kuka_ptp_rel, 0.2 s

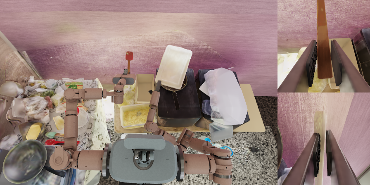R joints -68 104 31 -92 -86 74 -24, 553 -109 470, 94 -23 24, -22 9 97, 7. L joints -9 82 10 -92 -48 74 -94, 642 126 441, 76 -8 -64, -5 -100 7, 19. Camera -94 19 1506, 48 2 -88, 3 -100 0

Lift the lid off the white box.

R: GRIP(0.0)
L: PTP_REL {A1 1.58, A2 0.77, A3 2.00, A4 0.77, A5 2.05, A6 -2.13, A7 -1.72}
L: GRIP(0.0)
